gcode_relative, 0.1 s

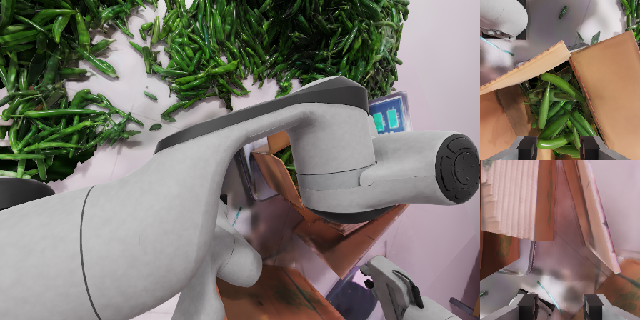R -35 -577 480, 0 0 -100, -89 -45 0, 35. L 262 -441 431, -9 -21 -97, 99 5 -10, 33. Camera 307 -121 826, -11 -28 -96, 4 -96 27

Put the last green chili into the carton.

M2
